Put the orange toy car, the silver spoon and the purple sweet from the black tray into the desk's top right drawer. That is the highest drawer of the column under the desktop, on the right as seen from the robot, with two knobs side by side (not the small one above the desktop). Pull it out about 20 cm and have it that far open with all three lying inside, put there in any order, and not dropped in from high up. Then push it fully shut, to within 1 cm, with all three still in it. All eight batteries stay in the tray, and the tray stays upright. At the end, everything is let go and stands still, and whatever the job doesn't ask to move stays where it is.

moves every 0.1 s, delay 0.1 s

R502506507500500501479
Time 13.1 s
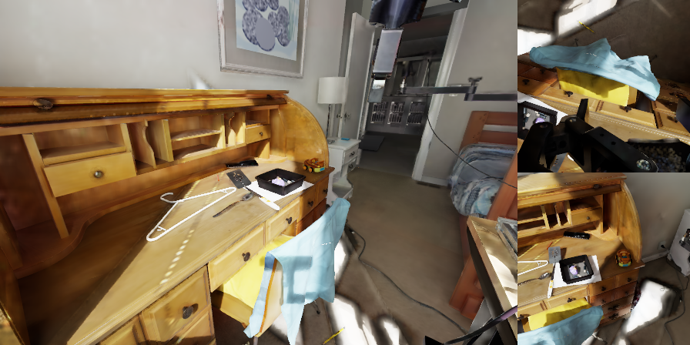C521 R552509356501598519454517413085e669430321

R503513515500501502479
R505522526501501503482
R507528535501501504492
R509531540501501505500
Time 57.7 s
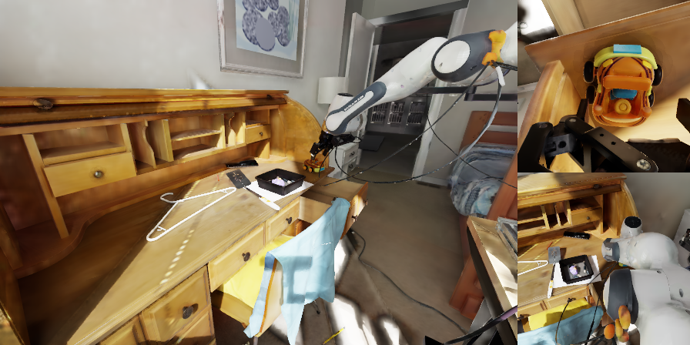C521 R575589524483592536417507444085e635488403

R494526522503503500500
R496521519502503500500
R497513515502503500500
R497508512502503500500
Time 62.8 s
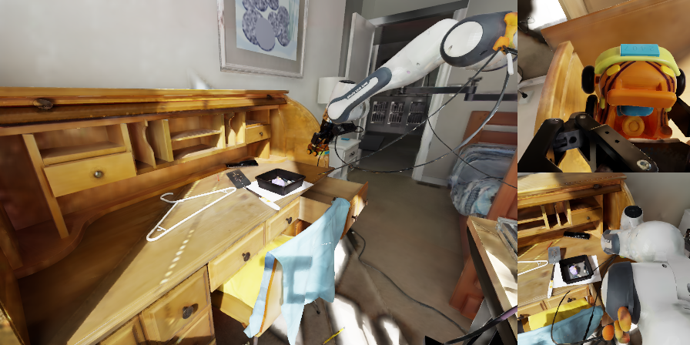C521 R576574524484591539415508447072e636478400

hold
hold
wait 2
R505501491499499499490
R510502483498498499490
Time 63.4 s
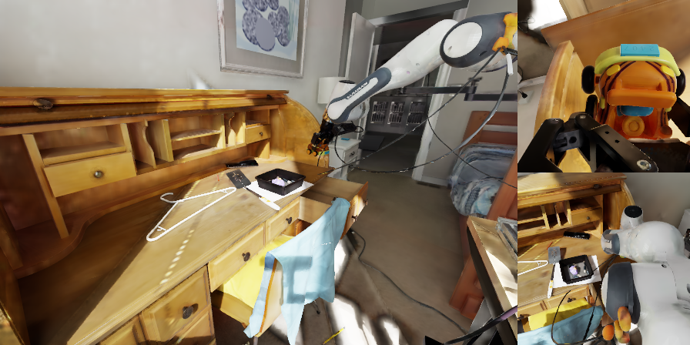C521 R576574524484591539416508447072e636478400

R518504470498496499490
R525504458497494500490
R530501450497493500490
R532498445497493500490
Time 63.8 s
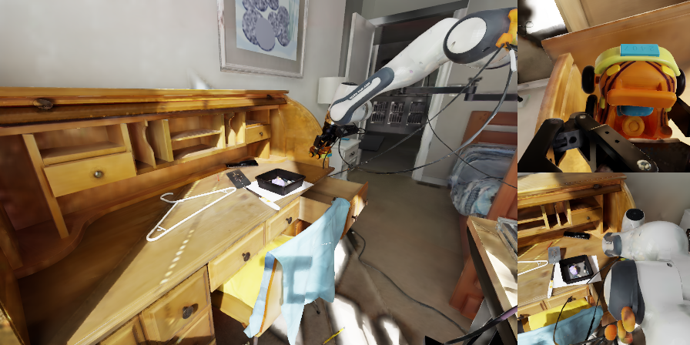C521 R579577520483592536418507443072e639475399

R533497441497493500490
R532497439498493500490
R525496449499495501490
R523501448498495501490
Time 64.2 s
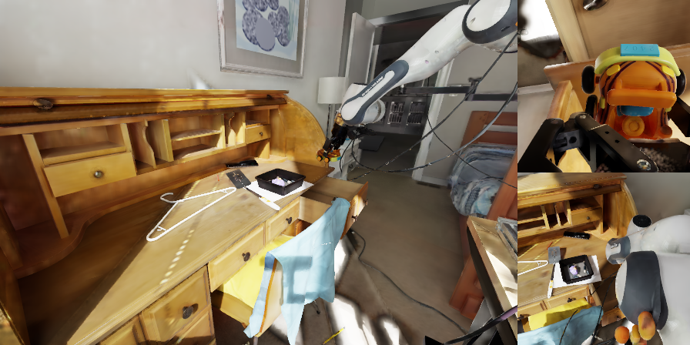C521 R586579509482593532422506437072e645466396

R522507448498494501490
R522512445497493501490
R518508455498495501490
R513515459498495501490
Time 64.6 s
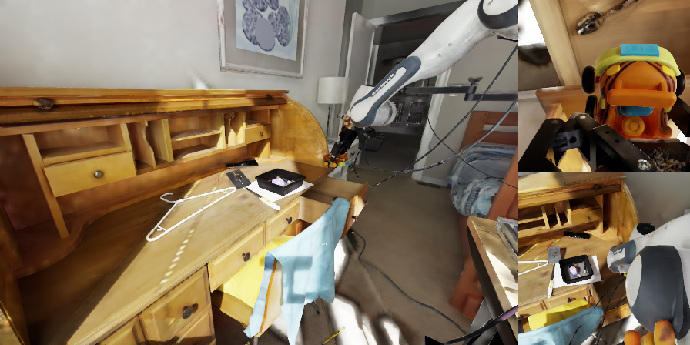C521 R591582498480594527427504432072e649461393

R507521463499494501490
R502529462498493501490
R501523470499495501490
R497528477499495501490
